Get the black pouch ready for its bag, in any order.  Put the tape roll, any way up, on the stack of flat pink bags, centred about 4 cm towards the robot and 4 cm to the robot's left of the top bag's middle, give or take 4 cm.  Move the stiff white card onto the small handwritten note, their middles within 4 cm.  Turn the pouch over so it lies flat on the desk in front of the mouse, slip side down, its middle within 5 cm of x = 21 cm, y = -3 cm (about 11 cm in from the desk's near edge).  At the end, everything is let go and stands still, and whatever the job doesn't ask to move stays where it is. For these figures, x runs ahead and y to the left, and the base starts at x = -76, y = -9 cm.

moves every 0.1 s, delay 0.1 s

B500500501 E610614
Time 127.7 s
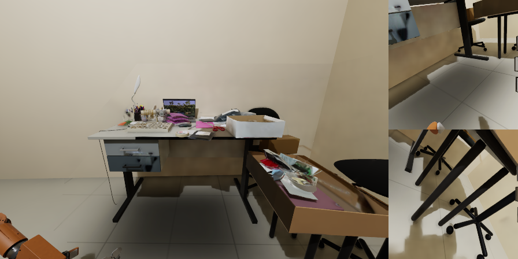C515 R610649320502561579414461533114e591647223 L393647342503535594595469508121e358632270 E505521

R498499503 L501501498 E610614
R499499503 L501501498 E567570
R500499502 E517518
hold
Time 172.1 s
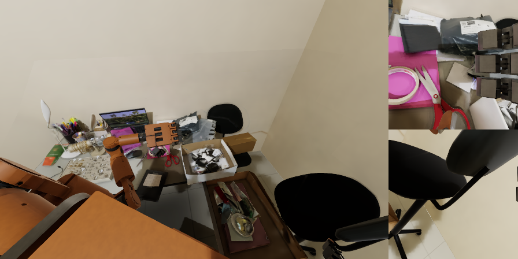C538 R631660270531561573432461562114e578642191 L456646388471585544541470586052e438633297 E522538

L485510448506485490500e504513412
L484512447506485490500
L485514447506486491506
L485514448505487491506e475490398
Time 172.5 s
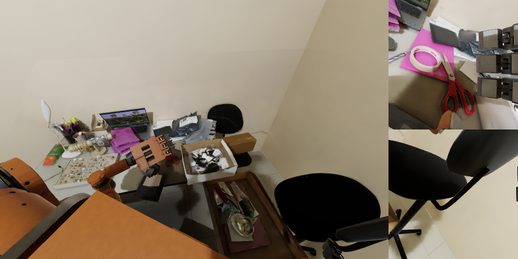C538 R631660270531561573432461562114e578642191 L449651367473584547517456588058e440634262 E522538

L484515447504489492500e465481402
L483517446503489493500
L485518447503490493500
L485519449503492493500e479467447
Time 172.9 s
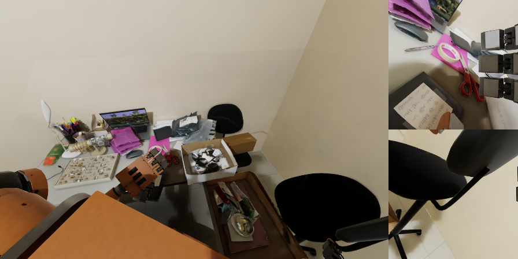C538 R631660270531561573432461562114e578642191 L443656346473582550499448585058e431626229 E522538

L486519452502493494500e482472460
L487518455502493495500
L491512466501495496500
L494508477501497497500e485488485
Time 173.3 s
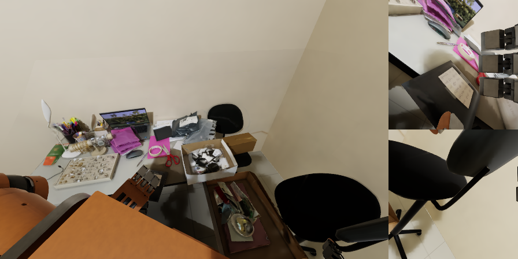C538 R631660270531561573432461562114e578642191 L437664328474583549487446583058e425616215 E522538

L496504489e485494491
L499501496
hold
hold
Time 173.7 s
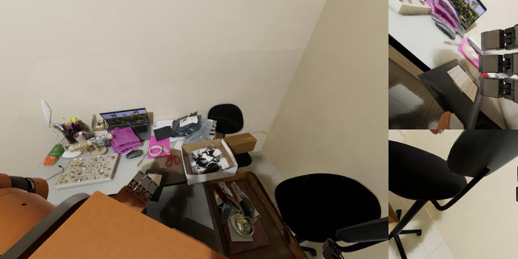C538 R631660270531561573432461562114e578642191 L437664326475582551486445582058e421615213 E522538

hold
L500503500504500500500
L500506499509500500500
L500510497516501500500e473519514
L500513497522501499500e466528524
L501518496522501498500
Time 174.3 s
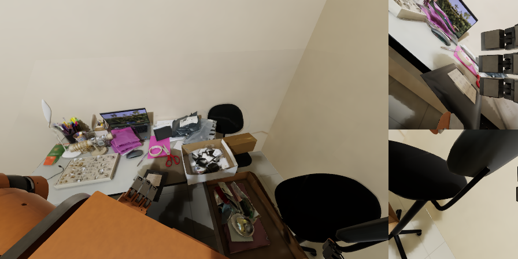C538 R631660270531561573432461562114e578642191 L436669325474569568486428568058e416622219 E522538

L501520498522501499500
L502512513512501499500
L504503528503501499500
L502499526
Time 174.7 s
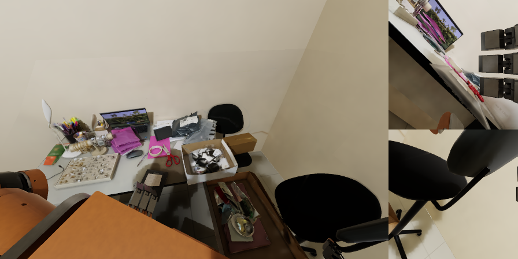C538 R631660270531561573432461562114e578642191 L437674329476555580485417553058e410632233 E522538

L501498519
L501497514
L501498512
L501486507500500500487
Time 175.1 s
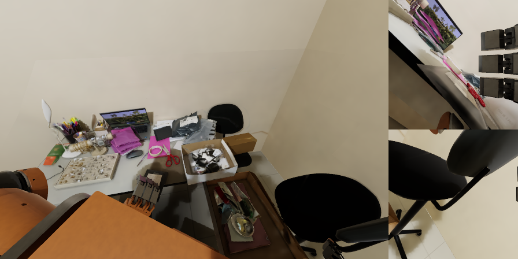C538 R631660270531561573432461562114e578642191 L437674335476555580486417553058e411633235 E522538

L500475503500500500487
L499474502499500500486
L499477504498500500482
L498479507498499500487
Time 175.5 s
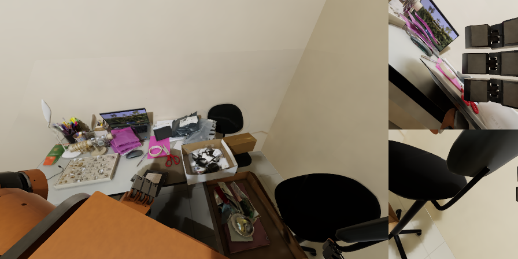C538 R631660270531561573432461562114e578642191 L438664338476556579486417554028e412631231 E522538

L498481509498499500483
L498486508497500500493e495494490
L499490506496500500492e492494490
L499496503497500501500
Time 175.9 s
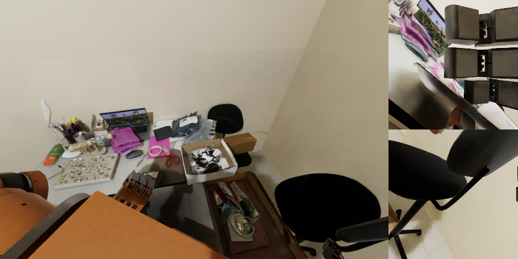C538 R631660270531561573432461562114e578642191 L437658341476560576485420558000e412629227 E522538

hold
hold
hold
hold
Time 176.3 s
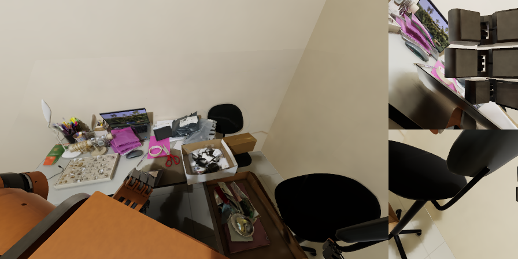C538 R631660270531561573432461562114e578642191 L437657341475560576486420558000e410627225 E522538

hold
L498495501496502502500
L496491503492505504500
L492485506487508509500
L489480508483511512500
L487478509482512514500
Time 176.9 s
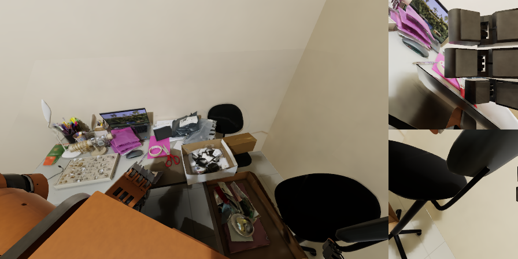C538 R631660270531561573432461562114e578642191 L434651344477572566501432574000e402626223 E522538

L488477510481513515500
L489478510481514515500
L489479511482514515500e626572637
L486484513478512517500e592550647
